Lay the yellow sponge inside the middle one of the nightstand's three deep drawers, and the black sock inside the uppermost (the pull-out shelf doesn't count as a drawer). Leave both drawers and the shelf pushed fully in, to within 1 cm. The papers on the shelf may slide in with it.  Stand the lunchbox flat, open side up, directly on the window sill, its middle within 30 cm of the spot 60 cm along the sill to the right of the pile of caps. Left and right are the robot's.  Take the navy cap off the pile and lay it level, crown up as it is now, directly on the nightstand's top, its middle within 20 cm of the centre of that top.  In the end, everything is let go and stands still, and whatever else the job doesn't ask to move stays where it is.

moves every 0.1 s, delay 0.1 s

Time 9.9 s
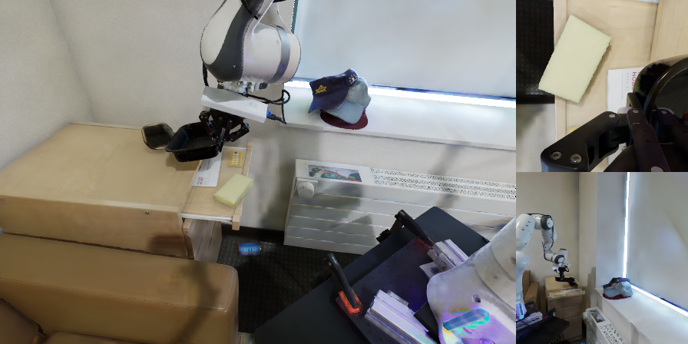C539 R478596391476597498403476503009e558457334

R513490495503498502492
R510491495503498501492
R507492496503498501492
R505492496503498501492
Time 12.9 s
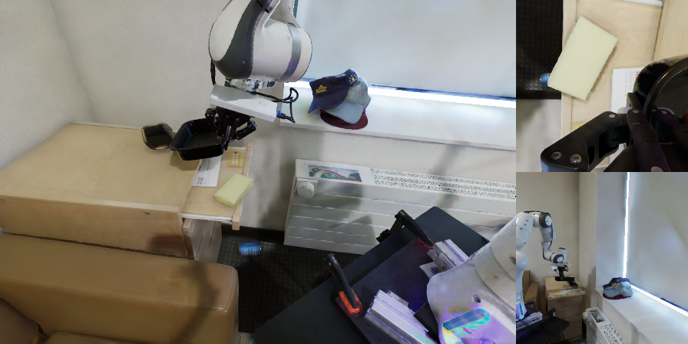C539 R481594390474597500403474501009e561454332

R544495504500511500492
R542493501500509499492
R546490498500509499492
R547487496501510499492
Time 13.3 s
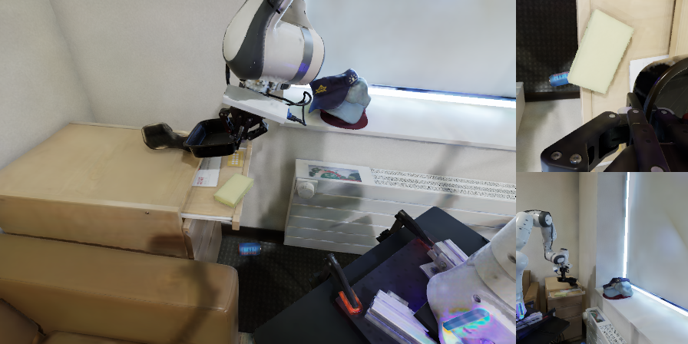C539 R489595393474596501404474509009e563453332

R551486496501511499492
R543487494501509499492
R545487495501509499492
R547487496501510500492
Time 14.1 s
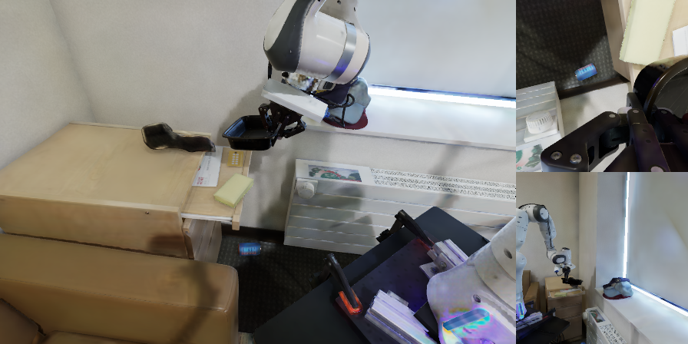C539 R514592396475597507408474531009e573446326

R550488498502511499492
R542489497501509499492
R544489498501509499492
R546488500501509499492
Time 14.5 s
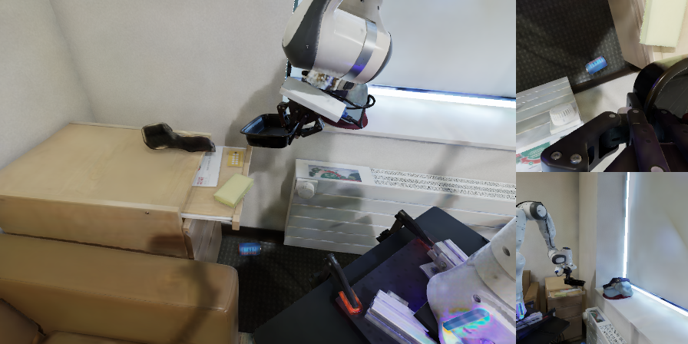C539 R526591397476597510412474540009e577444323

R551488501501510499492
R542489500501508499492
R543490500501508500492
R543490500501509500492
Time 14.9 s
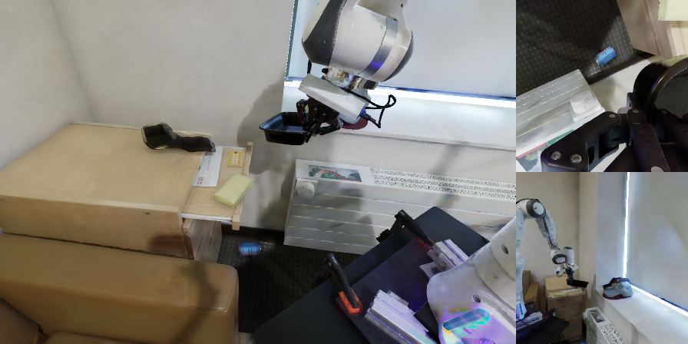C539 R538589400477597512416474548009e580443321

R548490501501510500492
R540490500501508499492
R541490501501508499492
R542490502500508500492
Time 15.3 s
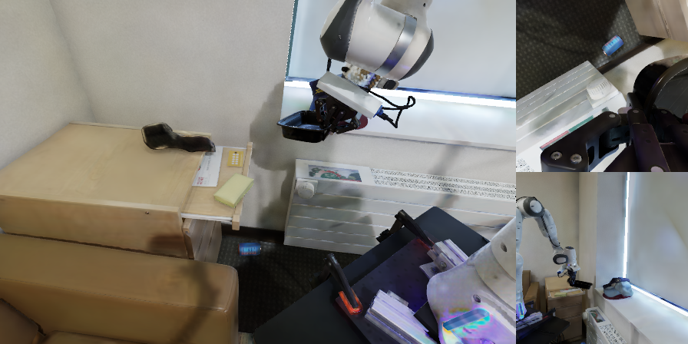C539 R550589402479597515421474556009e583442319

R547491503500509500492
R539491501500507500492
R539492501500507500492
R539491501499508500492
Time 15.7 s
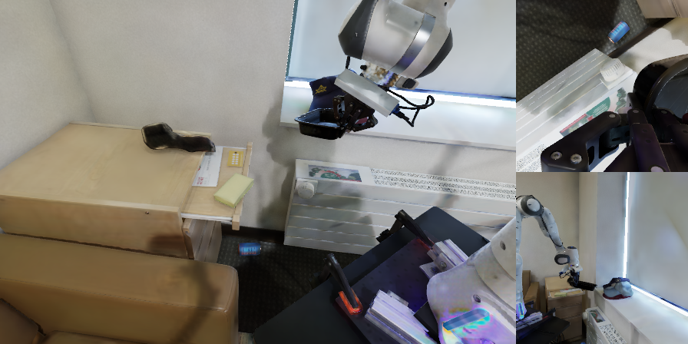C539 R562588406481597517427474563009e585441319

R543491503499509501492
R535492500499507501492
R536492502499507501492
R537492504499507501492
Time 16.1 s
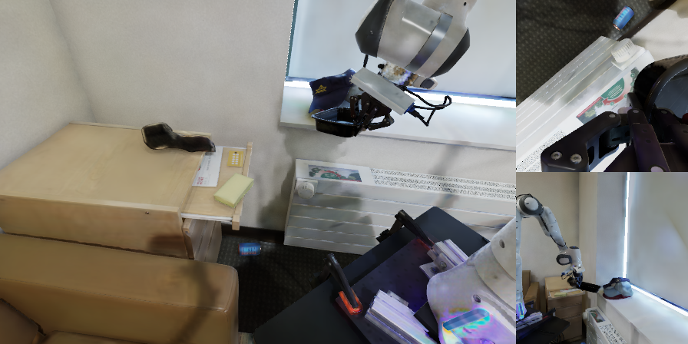C539 R574587408483597520433474569009e588441319

R541491507499508501492
R533492505499506501492
R534492507498506501492
R536493508498506501492
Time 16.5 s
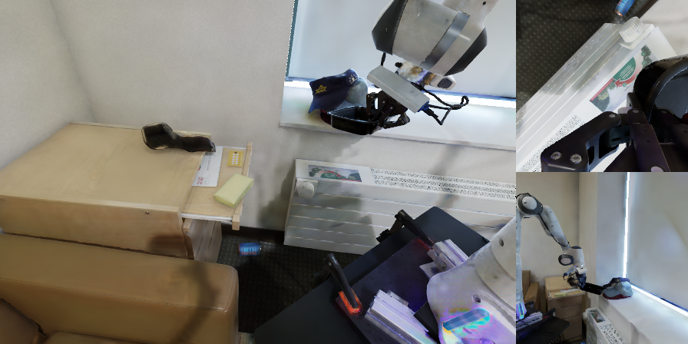C539 R586586411485596522439474575009e590441319

R541494510498507501492
R534496508498505501492
R535498509498505501492
R537499510498506500492
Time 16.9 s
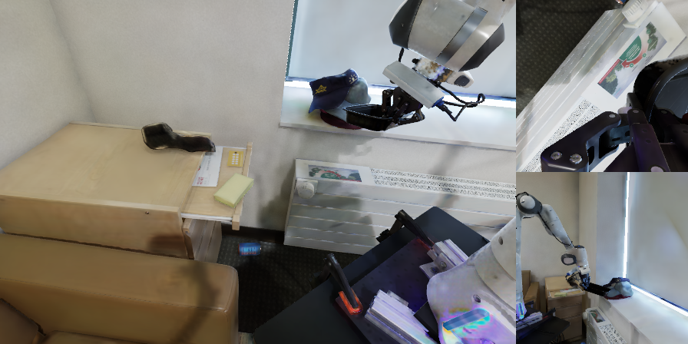C539 R597584414486596523446473579009e593441320

R542499512498507500492
R534500510497505500492
R536500510497506500492
R538500512497507500492
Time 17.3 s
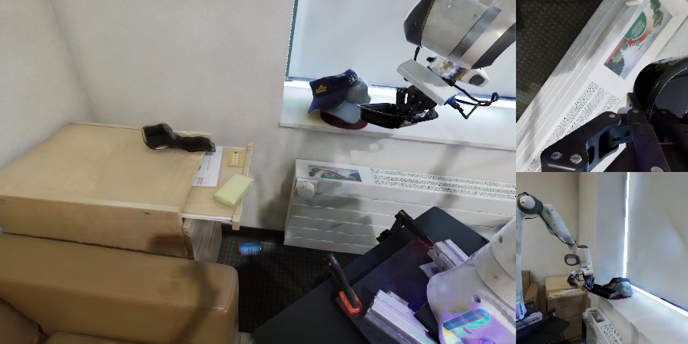C539 R608584418487596525452472583009e595442322

R542500513497508501492
R534500510497507501492
R536501512497507501492
R537501513497507500492
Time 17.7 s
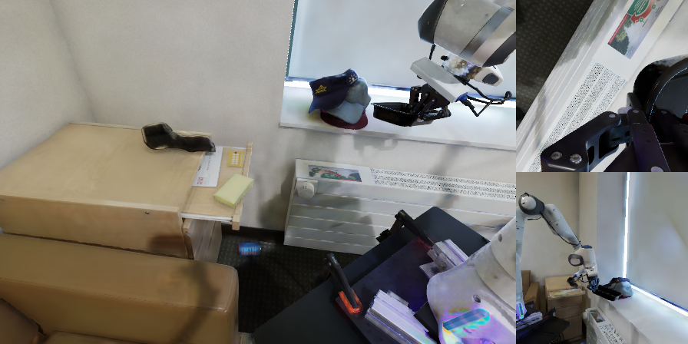C539 R620584422489596525458472587009e597443326

R541501515497508500492
R534501512497507500492
R535502513497507501492
R537502515497508501492
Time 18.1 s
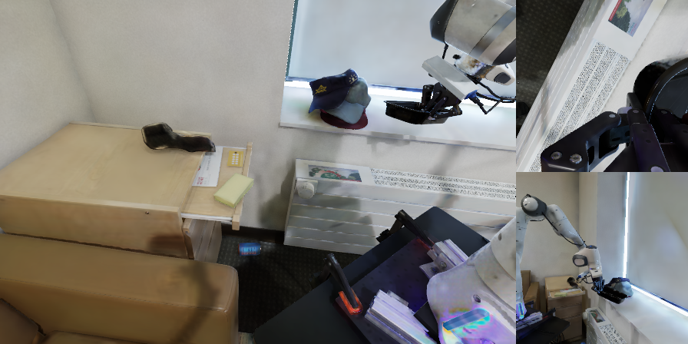C539 R631583426491596526465472589009e600445330

R542502517497509501492
R534502514497507501492
R535503515497507500492
R536504517497507500492
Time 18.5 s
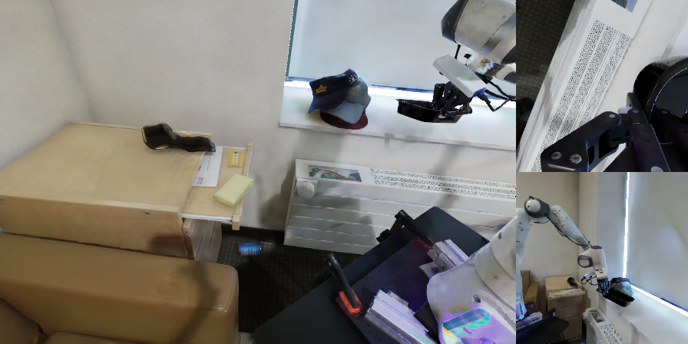C539 R642584430493596527472472592009e602448334

R540504520497508501492
R534503516497507501492
R536504517497507501492
R537504519497507501492
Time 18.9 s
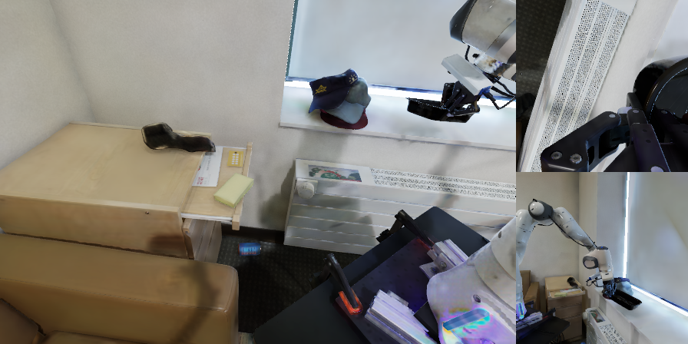C539 R652584436494596527478472593009e605452340

R540505521497508501492
R533504518497507500492
R534505519497507500492
R536506521497507500492
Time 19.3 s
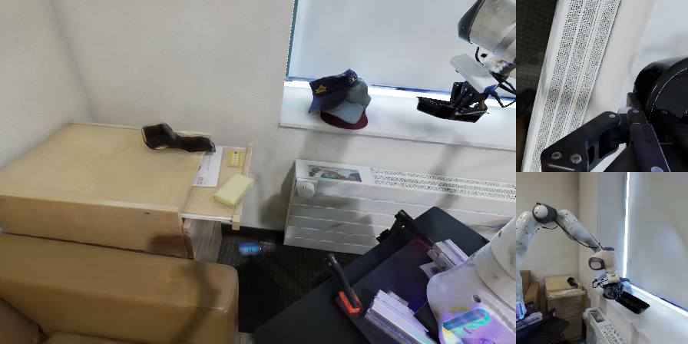C539 R663585441496596528484472595009e609457345

R540506524497507501492
R534505519497506501492
R536506520497506500492
R537506522497507500492
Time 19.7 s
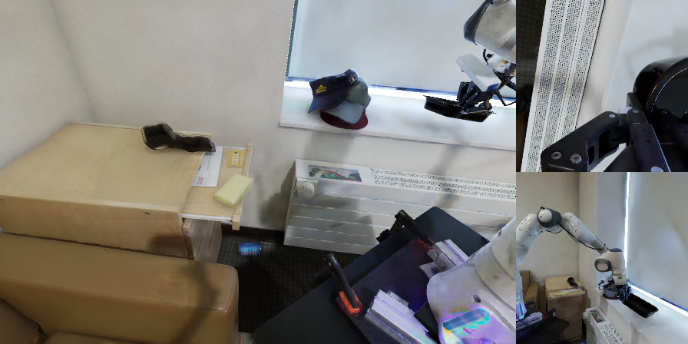C539 R673586447497596528490472595009e612463350

R540506525497508500492
R533505520497506500492
R535507521497506500492
R537507522497507500492
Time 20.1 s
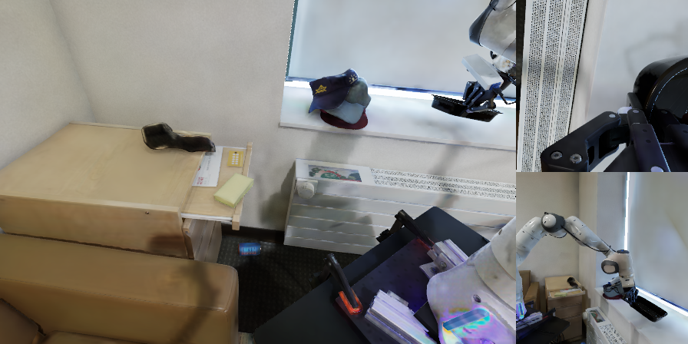C539 R682588454499596528496472596009e616470355

R541507525497507500492
R534506520496506500492
R532515519496506500492
R530522517496505499492
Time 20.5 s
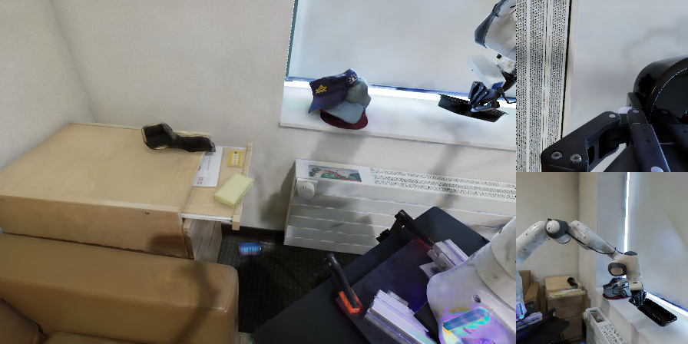C539 R691589459499596529501471596009e621478358

R528525516496505499492
R522521512496504499492
R515520507496503499492
R508518504496502499492
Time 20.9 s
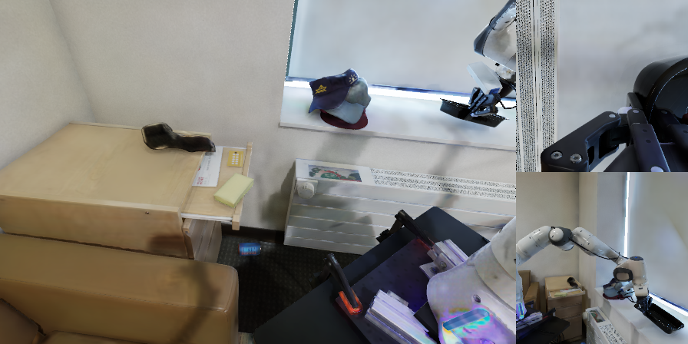C539 R699596464500596529506472596009e626489362

R504516501497501499492
R502515499496501499492
R501517497496501500491
R501517496496501500491
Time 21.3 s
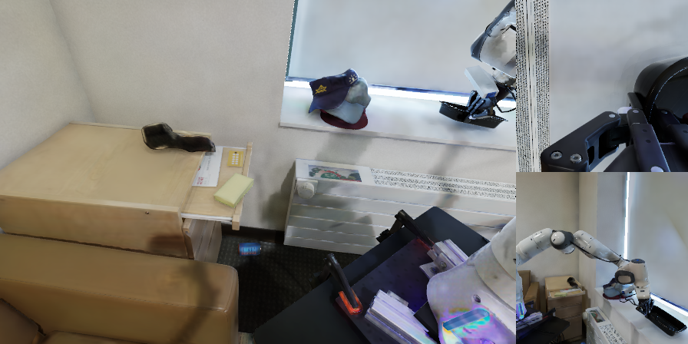C539 R700599466501596529505471596009e627493363

R501518494496502500491
R500519494496502500491
R500520493497502500491
R501518493497502500491
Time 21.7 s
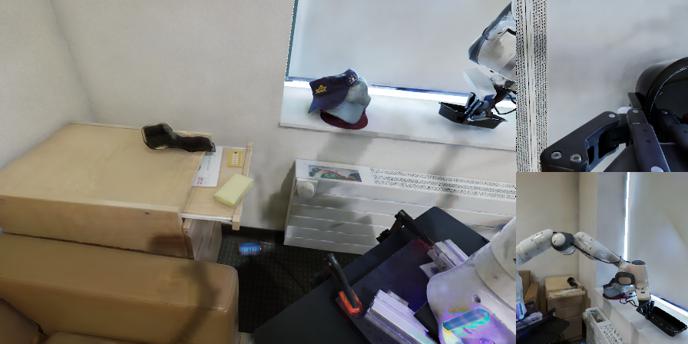C539 R700601466501596528505472596010e627495364

R500516494497502500491
R500513494497502501491
R500511494497502501491
R500511494497502501491
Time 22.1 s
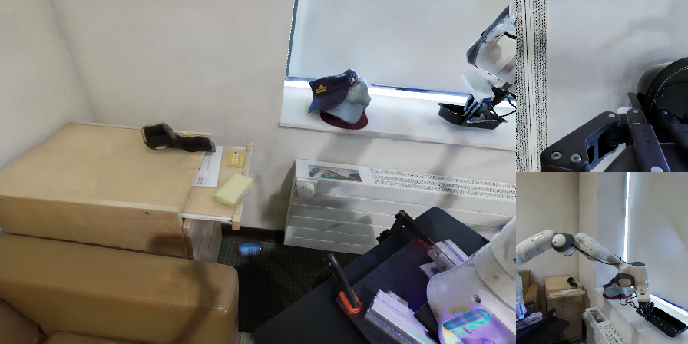C539 R700603466502596528505472596010e627496364

R500510494497502501491
R499509494497502501491
R500506494497501500491
R500503495
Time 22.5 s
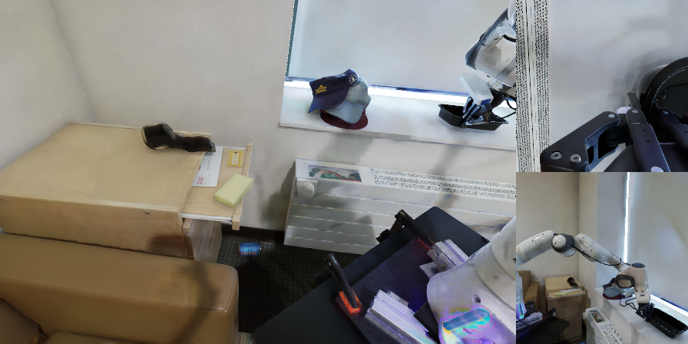C539 R700605465502596527506473596010e627497364

R499500497
R499498499
R499498499
R499498499
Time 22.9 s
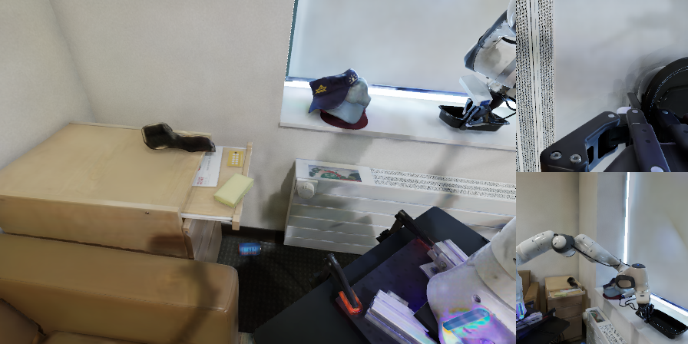C539 R701606465502597526507474596010e628497364

R499498500
R499498500
R499498500
R499499500
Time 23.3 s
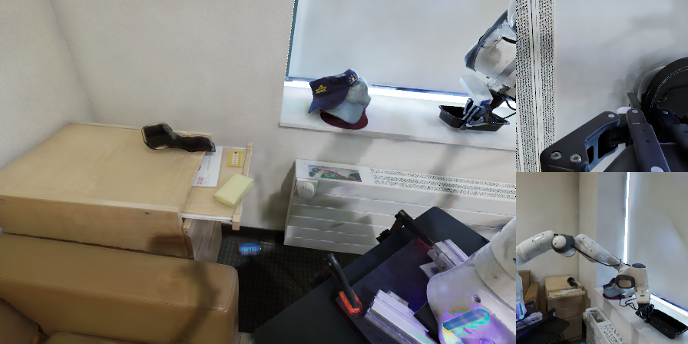C539 R701606465502597525507475596010e628497364

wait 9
R499499500500500500540
R499499500500500500540
R499498500500500500540
R501497502501500499530
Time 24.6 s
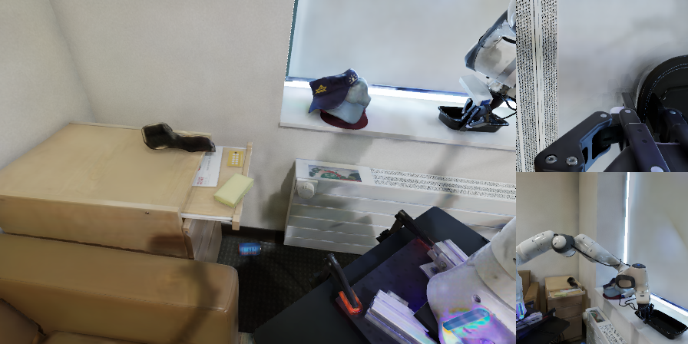C539 R700606464501597525507475597026e628497364

R501497502501500499520
R501497502501500499510
R501497502
R502497502
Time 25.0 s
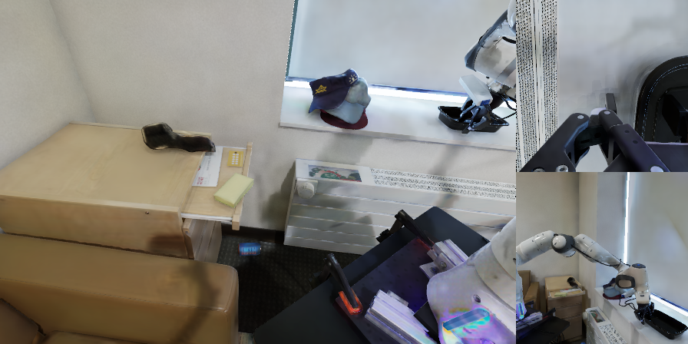C539 R700606464501597525507475597051e628497364

R502498501
R502499501
hold
hold
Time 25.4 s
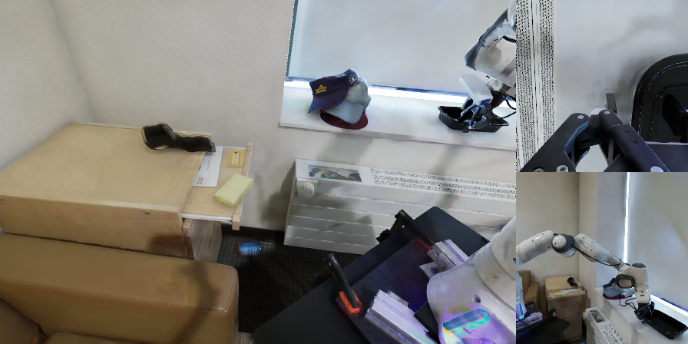C539 R700605465501597525506475597051e628497364

hold
R499478493
R498456487
R483442484498503506486
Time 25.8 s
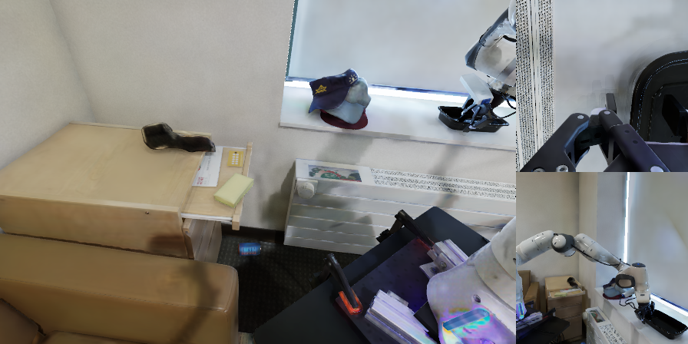C539 R701604465502597526507474596051e627495364

R469436482495506512486
R455451483492509518488
R449468486490511520500
R460486489492509515500
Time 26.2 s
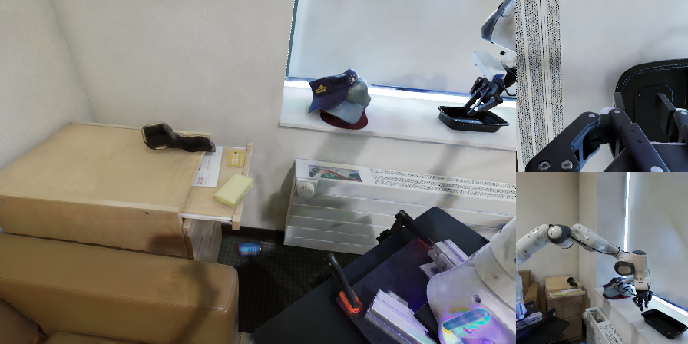C539 R693587463492597524513477596037e625485361

R461495493492510516500
R458498496491511518500
R464497499493509516500
R462492504494510517500
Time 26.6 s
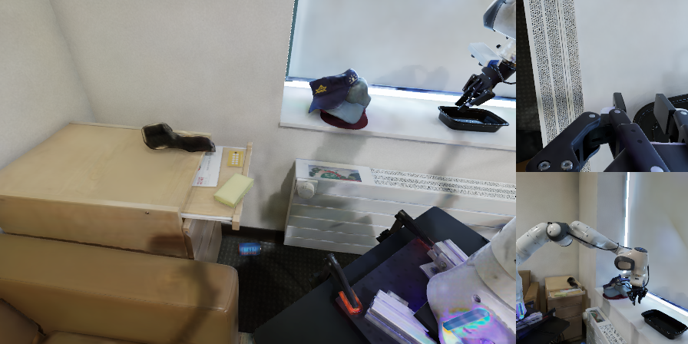C539 R681585460480596517524488596036e623482360

R459489506494511519500
R466489507495510516500
R464488507495510517500
R461488507494511519500
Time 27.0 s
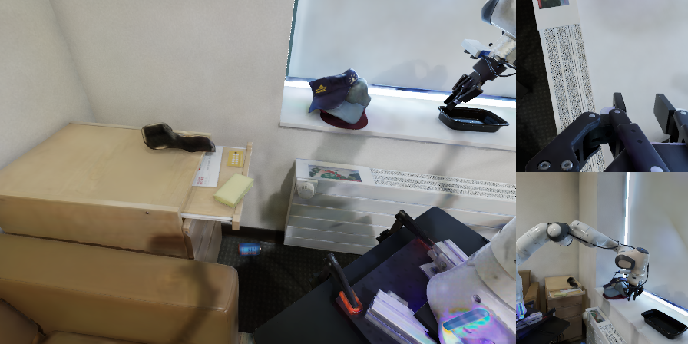C539 R670583460469594513532497595036e623482360

R468490507495510517500
R466489507495511518500
R463489508494512520500
R469490507495510517500
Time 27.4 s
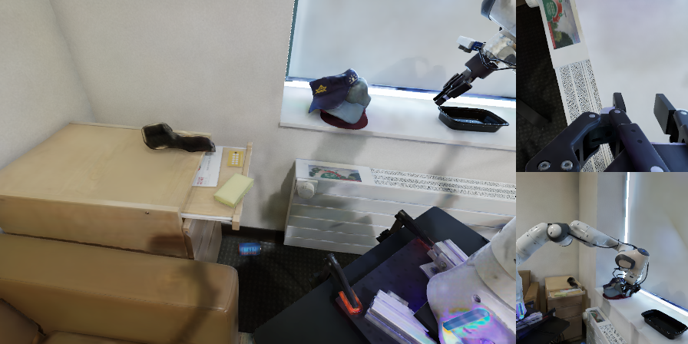C539 R660581461456589512539507592036e623482360

R467490508494510518500
R463489508494511520500
R469490508495509517500
R467491508494510518500
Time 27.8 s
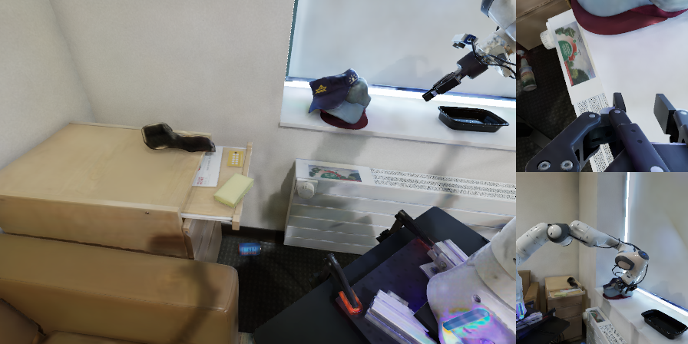C539 R647578462442581511546520587036e624482360

R463492507493511520500
R469493506494510517500
R467495506494510518500
R463495506493511520500
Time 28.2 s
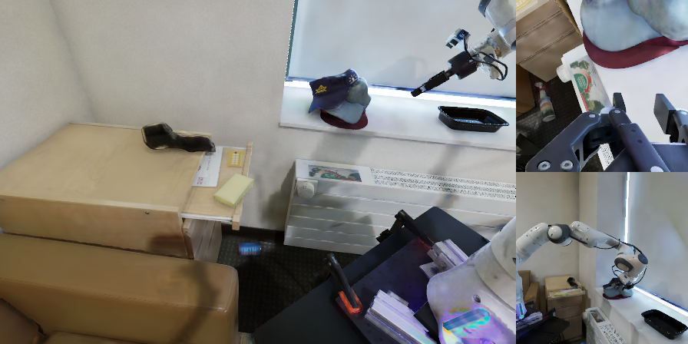C539 R636576463432572513549532581036e624482360

R469496506494510518500
R467498507493510519500
R464499508493511520500
R470499508494510517500
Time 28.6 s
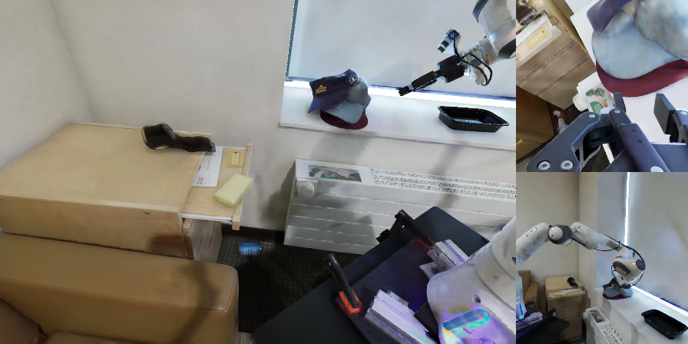C539 R627576464424563515549542576036e624483360

R468502509493510518500
R466504511493511519500
R472504512494510517500
R470508513493511518500
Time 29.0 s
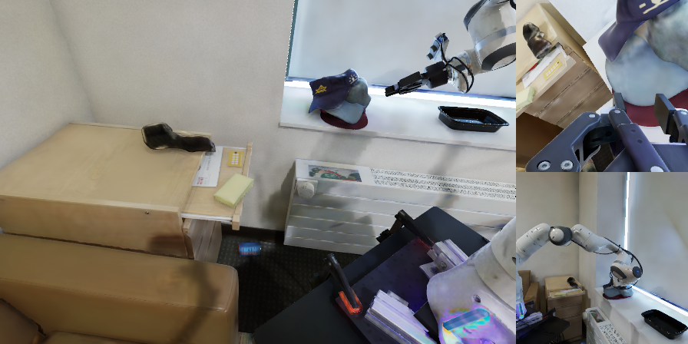C539 R613577466415550518547556568036e623484361

R472510515493511518500
R474511517494511517500
R485508515496509512500
R489507515496508511500
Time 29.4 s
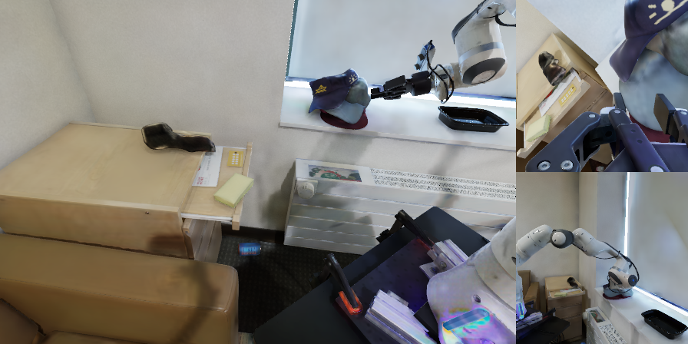C539 R602581468410538521543566562036e623487363

R493504515496508510500
R493504515497508509500
R494504514497507509500
R496504513497507508500
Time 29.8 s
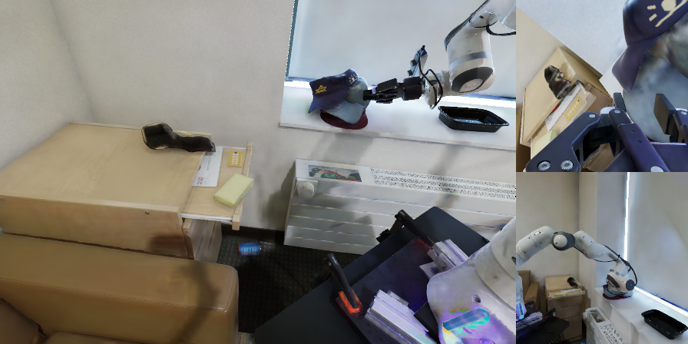C539 R597583470408532524540571558036e623490364

R498504513497506507500
R500503512498506507500
R500502512498506506500
R500502513498506506500
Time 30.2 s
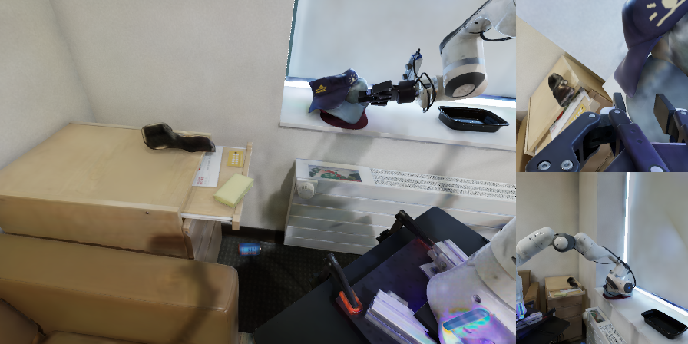C539 R594584470408529525538573556036e623491364

R502502512498506506500
R504501511498505505500
R506500510499505504500
R508499510499504503500
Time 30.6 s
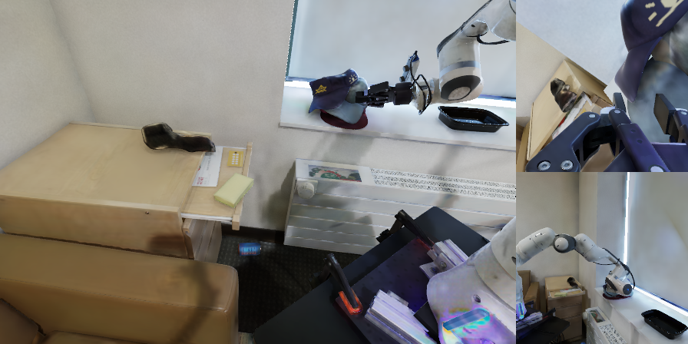C539 R592585471407526527537575554036e623492365

R508498510499504503500
R508498510499504503500
R508499508500503502500
R506500507
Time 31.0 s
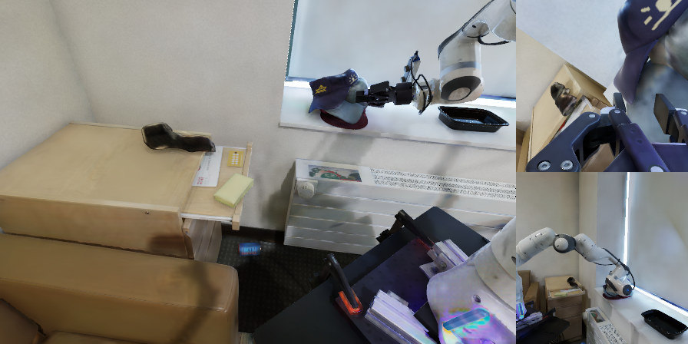C539 R593585472408525529537576553036e623493365

R503501505
R500501504
R498501502
R498500501
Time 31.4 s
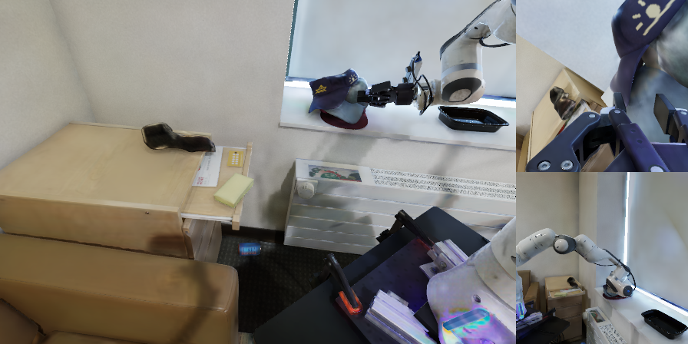C539 R595585473408524530537576552036e624494365

hold
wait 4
R492503501
R485505504
R478507507
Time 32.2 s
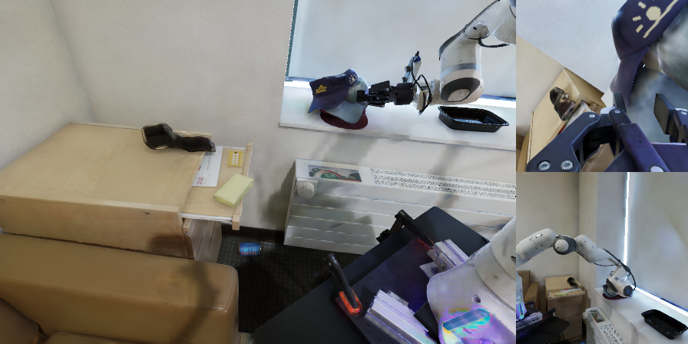C539 R594585474408524530537576553036e624494365

R475509509499499500500
R475509510
R476509511
R480508511
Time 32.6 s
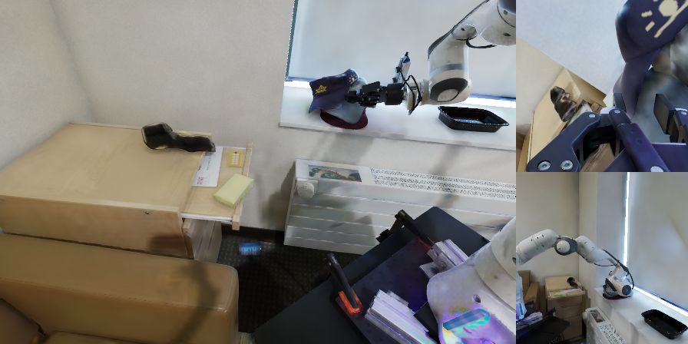C539 R586587476407524528536577553036e621496367

R483507510
R485506509
R486505509
R490504507
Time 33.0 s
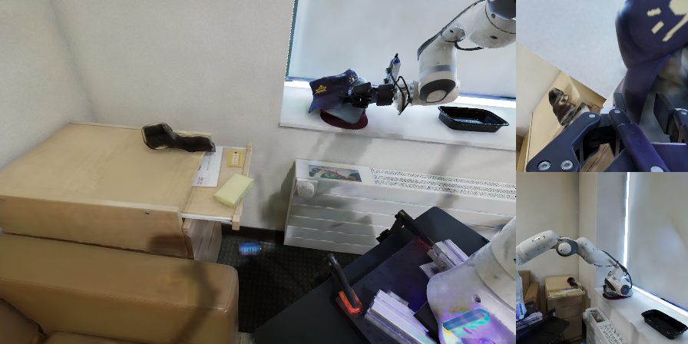C539 R580589478407524528536577553036e619498368

R495502505
R499501504
R501501503
R501502503501501500464
